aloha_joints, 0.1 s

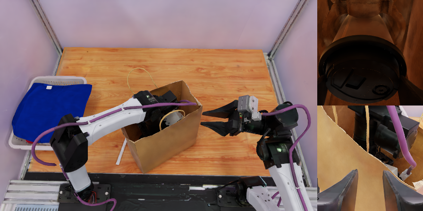R joints 8 39 43 3 -72 -4, 164 -122 343, 18 98 4, 97 -18 17, 30. L joints -53 100 83 -67 3 6, 184 55 119, 2 -12 -99, -85 -52 5, 72. Camera -162 11 959, 51 2 -86, 2 -100 0
[-0.919, 1.744, 1.455, -1.169, 0.055, 0.100, 0.84, 0.141, 0.680, 0.748, 0.052, -1.258, -0.063, 0.34]

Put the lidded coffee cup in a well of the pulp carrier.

[-0.919, 1.744, 1.454, -1.169, 0.055, 0.100, 0.99, 0.141, 0.680, 0.748, 0.052, -1.258, -0.063, 0.36]
